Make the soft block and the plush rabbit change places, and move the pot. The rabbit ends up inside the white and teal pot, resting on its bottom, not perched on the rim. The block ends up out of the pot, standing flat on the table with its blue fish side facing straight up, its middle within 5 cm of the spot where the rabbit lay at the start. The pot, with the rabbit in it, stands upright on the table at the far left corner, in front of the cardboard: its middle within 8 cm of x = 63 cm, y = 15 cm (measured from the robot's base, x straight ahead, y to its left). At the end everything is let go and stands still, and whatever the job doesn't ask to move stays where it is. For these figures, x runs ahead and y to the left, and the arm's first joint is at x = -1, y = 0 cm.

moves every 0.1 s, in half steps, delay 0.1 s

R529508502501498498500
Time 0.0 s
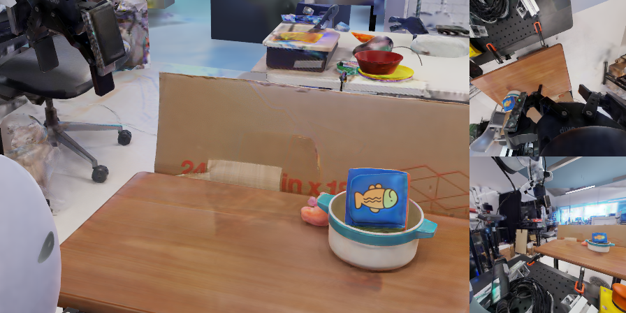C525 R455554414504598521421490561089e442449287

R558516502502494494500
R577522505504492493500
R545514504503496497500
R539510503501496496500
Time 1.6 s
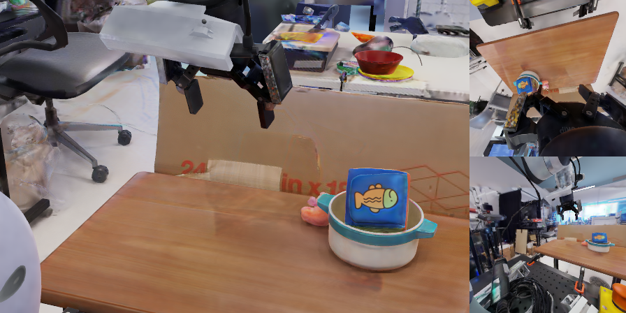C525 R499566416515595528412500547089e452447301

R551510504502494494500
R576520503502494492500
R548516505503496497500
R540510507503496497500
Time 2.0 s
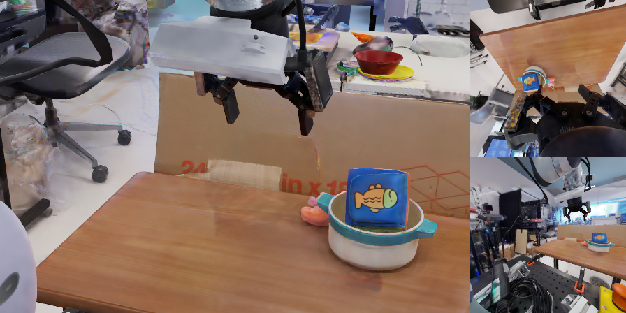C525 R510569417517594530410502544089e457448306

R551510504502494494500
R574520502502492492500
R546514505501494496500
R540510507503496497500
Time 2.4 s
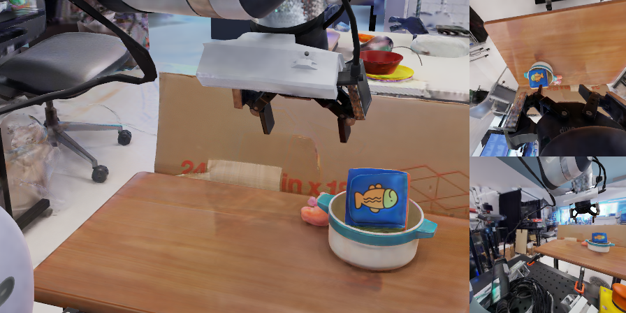C525 R522572417520593532409505540089e461449311

R550508506504494495500
R568518503504494495500
R546516505
R526512510501496498500
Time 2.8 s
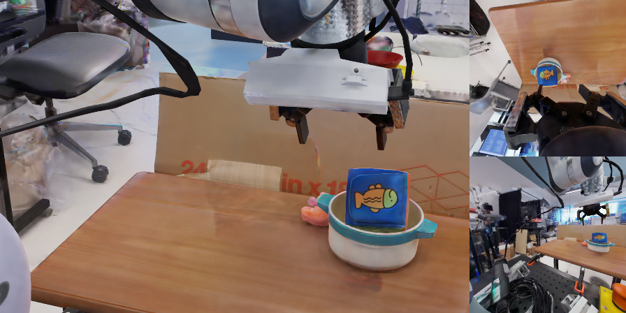C525 R532575418521592534407508537089e466450316

R523514508501496496500
R527520508
R521518508501498496500
R514510508
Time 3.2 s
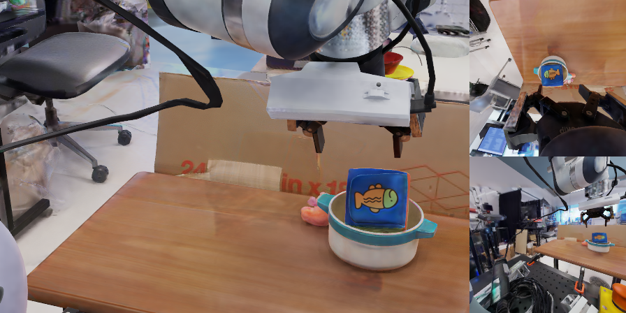C525 R537578419522591535407509535089e469452320

R513508504
R513510504502498499500
R513508506
R511510505
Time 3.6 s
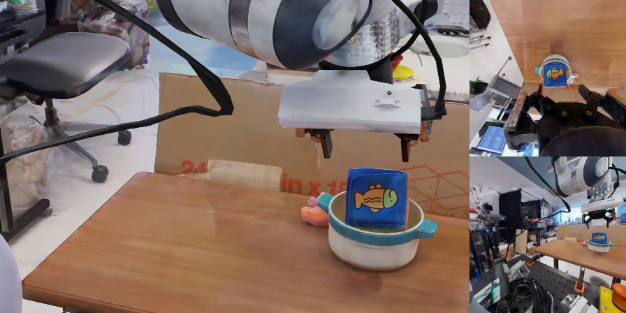C525 R539580420523590536407510534089e471453322

R511506505
R506502502
R502500501
hold
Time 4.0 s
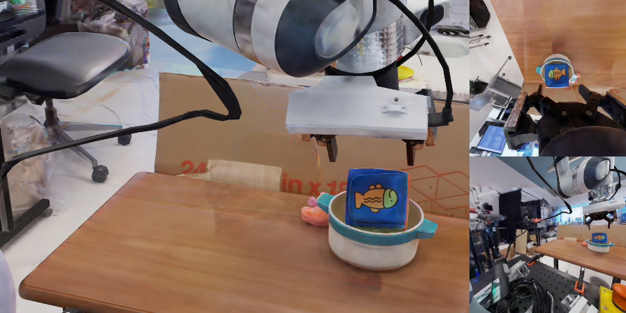C525 R541581420523590536407510534089e473454324

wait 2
R509526513501498498500
R516546523
R520556531501498498500
R515530521
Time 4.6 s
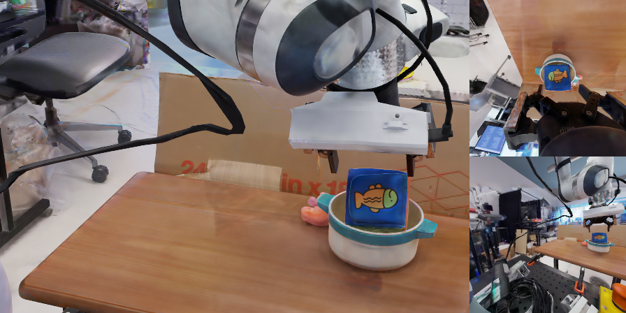C525 R543587423523590536406511533089e476457328

R507516512
R506520508
R507528510
R509522513
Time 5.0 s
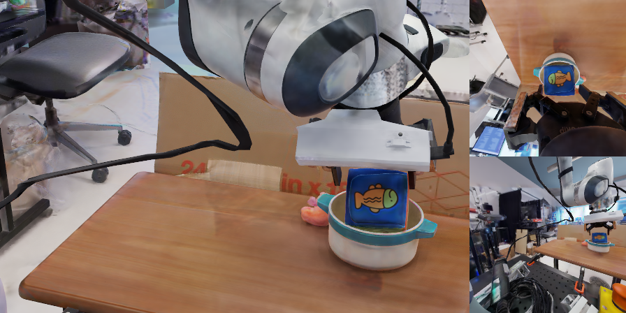C525 R544593426523590536406511533089e480460333

R506514510
R504512507
R505514505
R504514507
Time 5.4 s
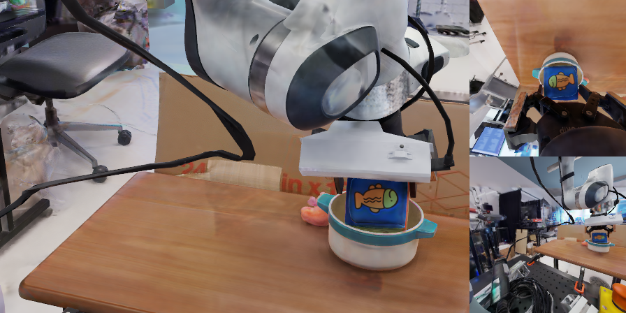C525 R545596427523590536406511533089e482463335

R504512507
R505510505
R503504503
hold
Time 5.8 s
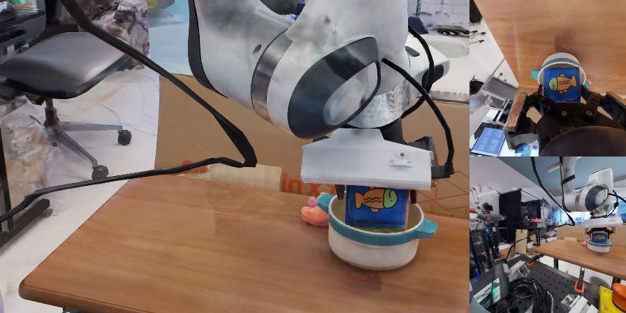C525 R546598428523590537406511533089e484464337

hold
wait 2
R500500500500498500460
R500500500500498500460
R500500500500500500460
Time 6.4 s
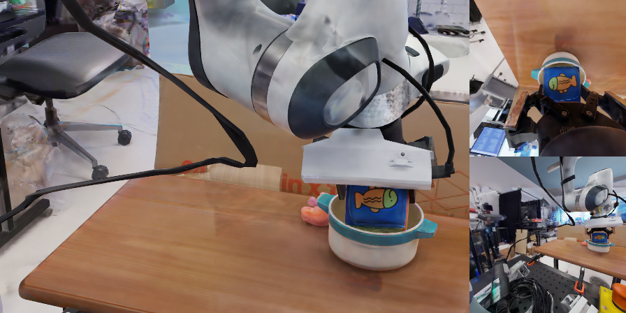C525 R546598428523590537406511532081e484464337

R500500500498500499460
R498502499498500499460
R500500500500500500460
R500454500500500500460
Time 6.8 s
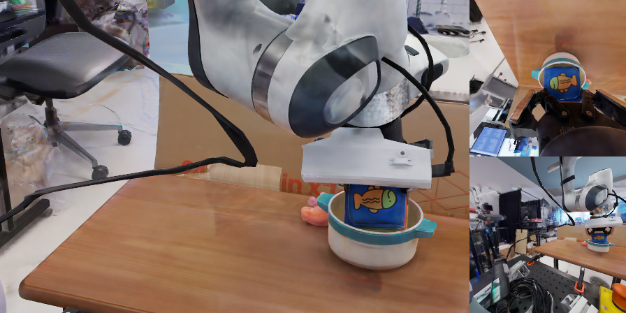C525 R546598428524590536406512532067e483464336

R500408500
R484392491487502509490
R470414481475502514490
R458468473471502515490
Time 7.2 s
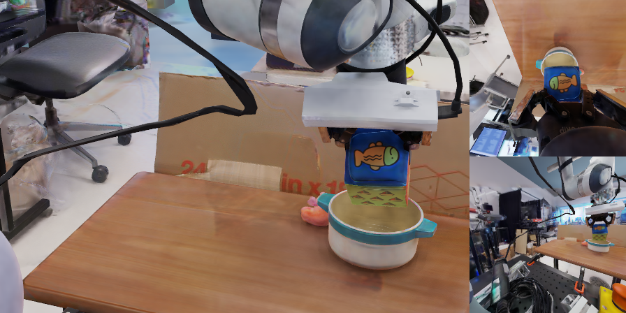C525 R544582427520593532406510532067e475457330

R449502469473504515490
R458518472480502511490
R461512476481502509490
R452516470475502514490
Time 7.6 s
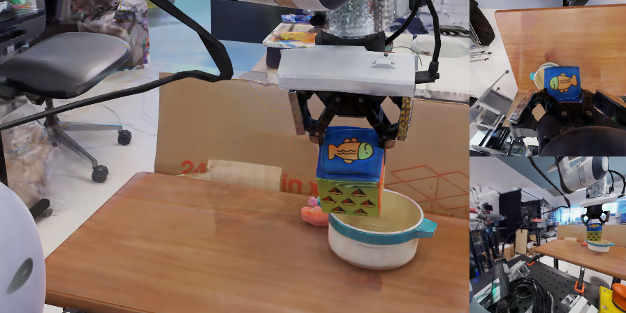C525 R535581421511598514405506532067e471455327

R455516477478502510490
R459514482480502511490
R452522472475502514490
R458516478480502511490
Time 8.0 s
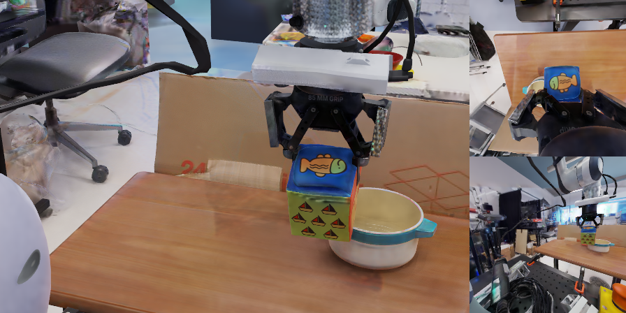C525 R525586414502600497405503532067e470455329

R459514484483502510490
R450522469477502514490
R457518477480502513490
R462520487480502511490
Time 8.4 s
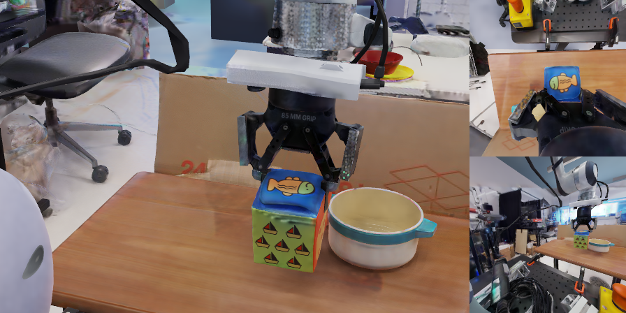C525 R515590408492598481406499534067e470457332

R458526480478502512490
R457530482480502513490
R478528496487500509490
R490524497492500506490
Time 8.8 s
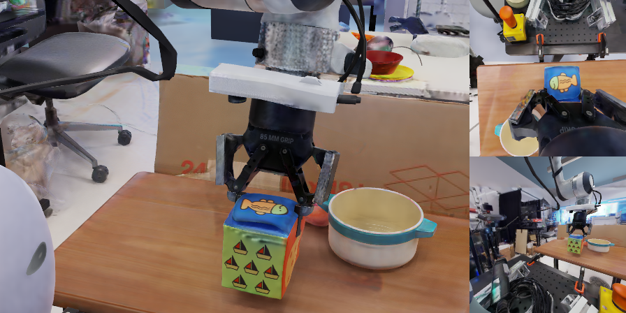C525 R507596404484593467406497535067e472461338

R495524503495500505490
R493520502495502505490
R495514503
R495510505497500503490
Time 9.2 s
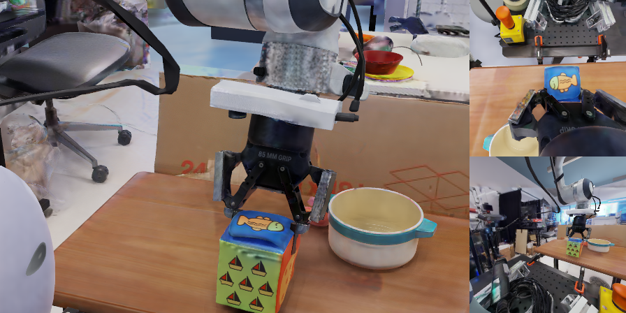C525 R506600403482591462407496535067e473464343

R495512503497500503490
R495514503495500503490
R497514503497500503490
R495508503
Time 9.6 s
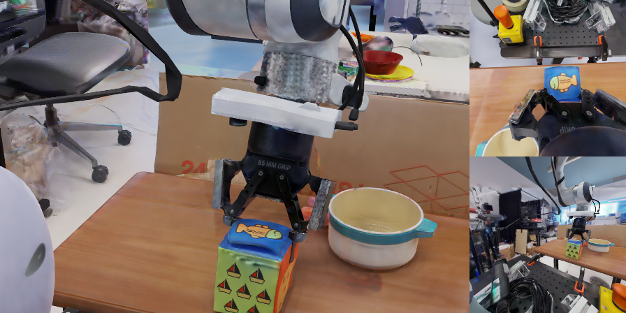C525 R506603402480589460407495536067e474466345

R497502503
R497500503
R497500503
R497500503
R497500503
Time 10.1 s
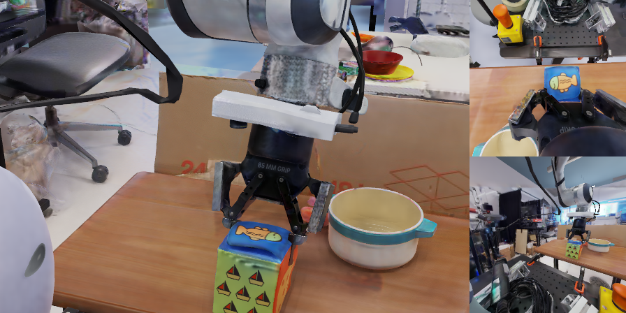C525 R505604402480589459407495536067e475467346

hold
hold
hold
hold
R500500500500500500523
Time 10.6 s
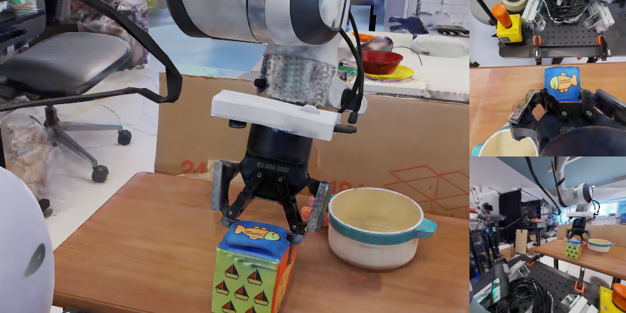C525 R505604403479589459407495536067e475467346

R500500500500500500523
R500500500500500500523
R500500500498500499514
R500454500498500499505
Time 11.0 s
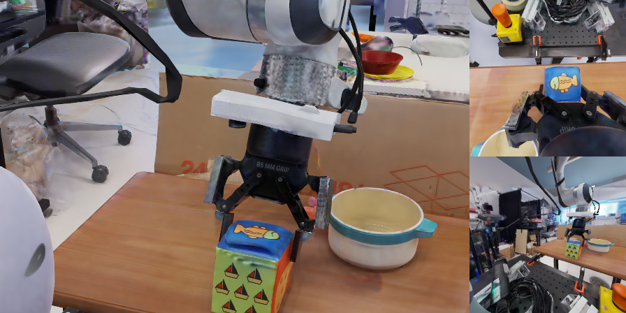C525 R505604403479589460407494536087e474466345

R502406501
R520400512509490496500
R533434524520480495500
R545494533523474494500
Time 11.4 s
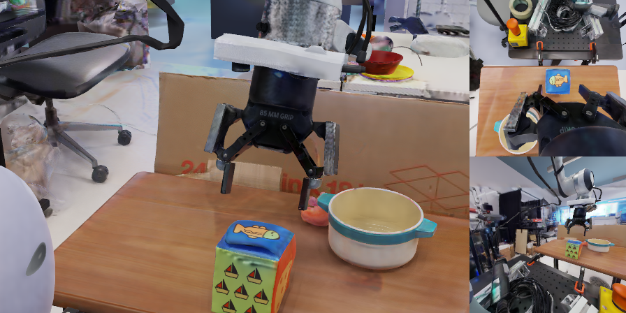C525 R507587406482591463405494530089e472461339

R553512540523474494500
R535508529516484496500
R535508529516486496500
R542508541520478495500
